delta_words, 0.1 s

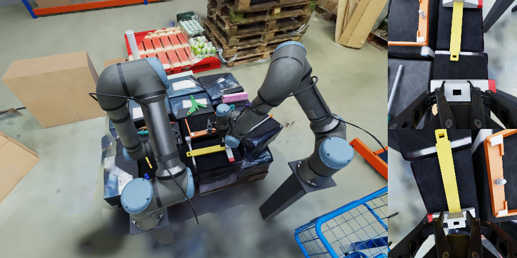R 176 1072 709, 6 100 -2, -3 3 100, 60. L -136 1060 631, 25 96 8, 29 0 -96, 57. Camera 1146, -1 79 61, 100 1 0

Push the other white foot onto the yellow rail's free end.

R down 3 near 1 tipaway 1 ccw 3 L right 0 tipaway 0 close 40
